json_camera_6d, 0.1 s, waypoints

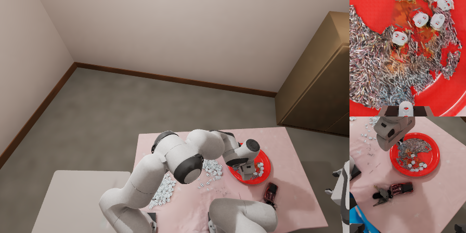R 657 275 802, -22 37 90, 66 -63 41, 78. L 384 295 1158, 3 56 83, 13 82 -56, 12. Camera 1199, -2 -57 -82
{"right": {"position": [0.657, 0.275, 0.802], "rotation": [-0.717, -0.690, 0.103, 0.661, -0.625, 0.414], "gripper": 0.078}, "left": {"position": [0.384, 0.295, 1.158], "rotation": [0.991, -0.127, 0.046, 0.131, 0.820, -0.557], "gripper": 0.012}}

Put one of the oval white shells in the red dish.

{"right": {"position": [0.656, 0.275, 0.803], "rotation": [-0.716, -0.691, 0.097, 0.661, -0.627, 0.413], "gripper": 0.078}, "left": {"position": [0.406, 0.308, 1.194], "rotation": [0.991, -0.120, 0.064, 0.135, 0.813, -0.567], "gripper": 0.009}}
